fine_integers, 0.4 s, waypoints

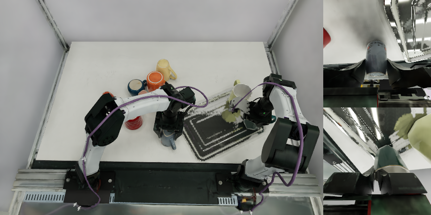R 226 -382 86, 0 12 -99, 97 -22 -3, 10. L 184 -10 51, -3 2 -100, -13 -99 -2, 63. Camera -182 -6 940, 49 3 -87, 2 -100 -2
22640,-38249,8636,-23821,-18993,-1132,1008,18412,-961,5082,-31147,1974,516,6319

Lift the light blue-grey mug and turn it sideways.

22527,-38295,9824,-23821,-18993,-1132,2508,18216,-722,6570,-31154,1978,523,2170
